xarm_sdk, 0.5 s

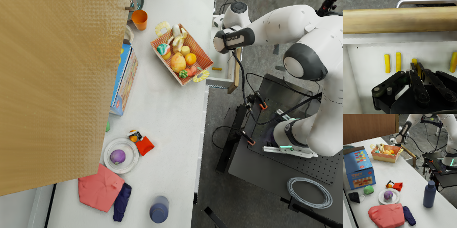R 485 -327 -115, -2 0 -100, -27 96 1, 12. Camera 496 343 995, 8 -18 -98, -91 -41 0
arm.set_servo_cartesian([485.5, -327.1, -114.5, 179.6, -1.1, -164.4])
arm.set_gripper_position(112)

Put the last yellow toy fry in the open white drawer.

arm.set_servo_cartesian([489.1, -331.0, -119.5, 180.1, -0.3, -163.3])
arm.set_gripper_position(0)
